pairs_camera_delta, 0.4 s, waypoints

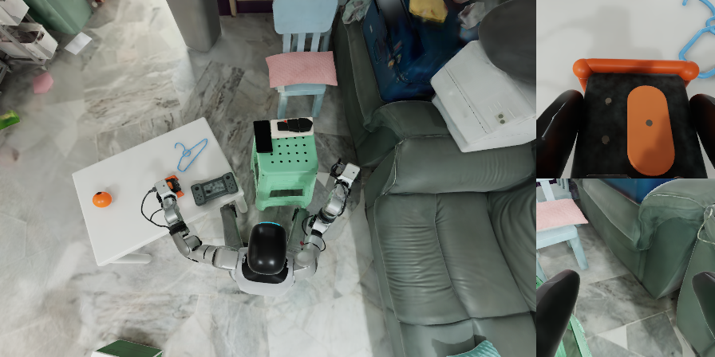R 333 -53 968, 45 -70 55, 88 44 -16, 78. L -469 33 1108, -39 -54 75, 90 -41 18, 74. Camera 1549, 1 -34 -94

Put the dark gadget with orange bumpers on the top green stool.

R: position x=+0 y=+0 z=+0 rotation rx=+0.0 ry=+0.1 rz=+0.0 | L: position x=+68 y=-75 z=-77 rotation rx=+3.3 ry=+1.1 rz=+3.1 grip=-24
